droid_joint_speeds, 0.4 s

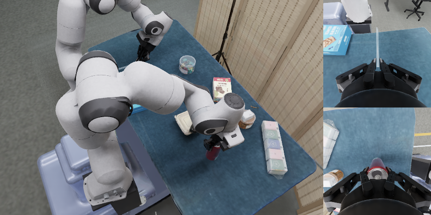R joints -4 -5 -9 -145 -2 140 34, 441 -350 173, 0 0 -100, -100 0 0, 55. L joints -3 19 15 -131 5 115 148, 361 363 79, -58 3 -82, 5 100 0, 11. Camera 28 -675 1141, 24 52 -82, 90 -43 0

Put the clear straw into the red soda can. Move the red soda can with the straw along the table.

[0.00, -0.16, 0.01, 0.11, -0.02, -0.27, 0.01, 0.36, 0.01, -0.17, -0.01, 0.02, 0.04, -0.19, -0.01, 0.87]
